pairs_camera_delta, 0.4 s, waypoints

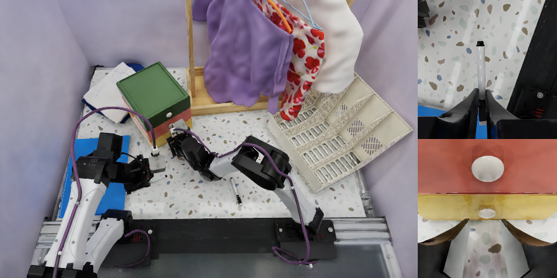R -135 -5 1060, -56 -59 58, 81 -51 27, 43. L -193 137 857, 59 20 78, 32 83 -46, 9. Camera 973, 1 -48 -88

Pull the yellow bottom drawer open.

R: position x=-3 y=-9 z=-3 rotation rx=+0.2 ry=-0.4 rz=-0.1 grip=-3 | L: position x=+0 y=+0 z=+0 rotation rx=+0.0 ry=+0.1 rz=+0.1 grip=-9
